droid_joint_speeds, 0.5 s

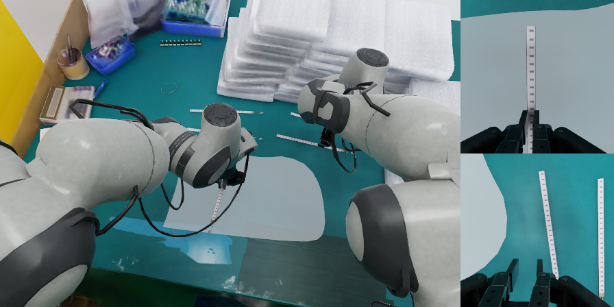R joints 24 30 -17 -107 17 136 -77, 634 -244 94, 2 6 -100, 96 -29 0, 26. L joints -48 22 14 -126 -9 147 -23, 460 36 59, 1 0 -100, -10 -100 0, 10. Camera 73 -45 954, 48 7 -87, 15 -99 0

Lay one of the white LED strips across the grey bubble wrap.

[-0.02, 0.22, 0.05, 0.25, -0.06, -0.06, -0.08, 0.70, -0.07, 0.07, 0.00, 0.13, -0.01, -0.06, -0.23, 1.00]
